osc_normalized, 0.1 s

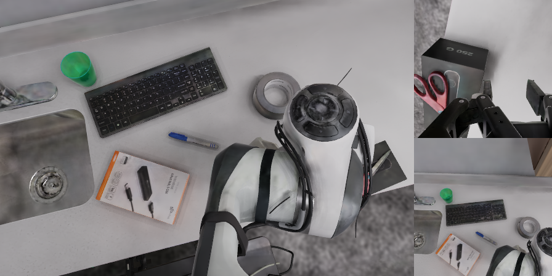R 363 -391 133, -3 -27 -96, 94 32 -12, 43. Camera 294 -150 758, 25 -7 -97, -26 -97 0

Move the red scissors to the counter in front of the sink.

[-0.040, -0.078, 0.017, 0.039, 0.003, 0.059, -0.06]
